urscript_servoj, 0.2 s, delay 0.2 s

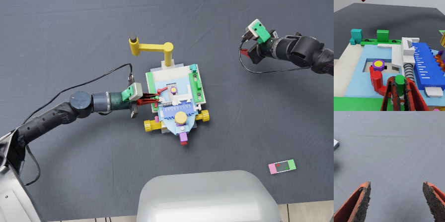R joints 31 131 -84 -23 -45 16, 595 -269 169, 55 34 -77, 59 -80 7, 55. L joints -13 141 -90 -67 29 98, 457 57 134, 6 -96 -27, -100 -7 2, 11. Camera 169 47 1035, 26 -3 -97, -10 -99 0
servoj([0.5458, 2.2901, -1.4674, -0.3984, -0.7815, 0.2823]) # right
rq_move(115) # right
servoj([-0.2272, 2.4630, -1.5662, -1.1655, 0.5063, 1.7087]) # left
rq_move(227) # left

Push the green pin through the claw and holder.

rq_move(114) # right
servoj([-0.2226, 2.4693, -1.5788, -1.1584, 0.5099, 1.7090]) # left
rq_move(240) # left
